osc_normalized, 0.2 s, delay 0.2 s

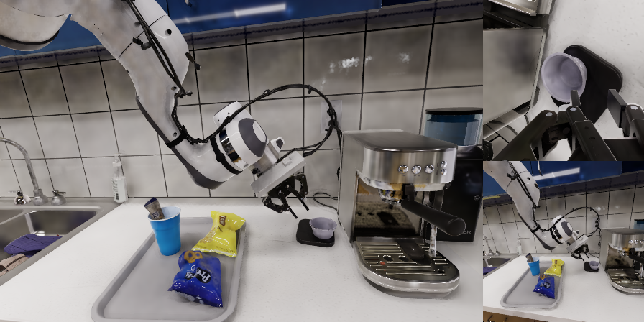R 614 -346 103, 18 -51 -84, -29 79 -54, 34. Camera -3 -337 414, 94 22 -25, 21 -97 -7

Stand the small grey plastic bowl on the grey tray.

[0.000, 0.000, 0.000, 0.000, 0.000, 0.000, 0.22]
